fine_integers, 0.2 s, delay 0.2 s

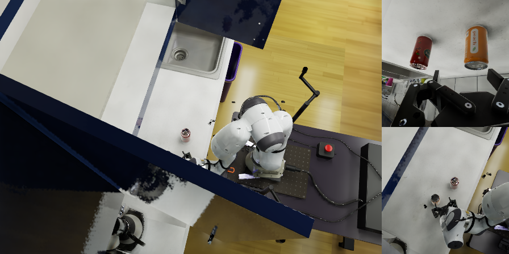R 455 115 140, 46 -59 -66, 69 71 -15, 88. Camera 271 525 1711, 9 -36 -93, -97 -24 0
45459,11492,14024,8137,22184,-5655,8780

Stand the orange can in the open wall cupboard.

46191,14720,12879,8395,21448,-4095,8780
